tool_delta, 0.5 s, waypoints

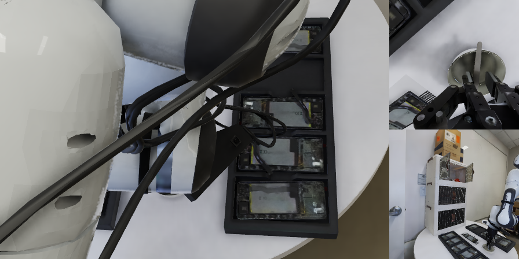R -144 833 457, -17 98 11, -67 -3 -74, 26. Camera 864, -10 83 54, 99 12 0

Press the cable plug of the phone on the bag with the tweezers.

R497498504503498497499
